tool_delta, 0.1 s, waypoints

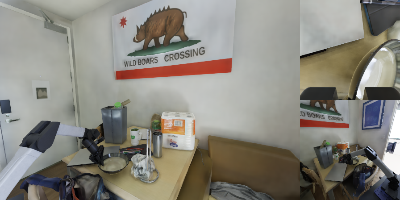R -324 510 724, 53 84 12, 85 -53 -3, 8. Camera 572, 0 12 99, 100 1 0

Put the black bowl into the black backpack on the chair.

R490509457497503520492
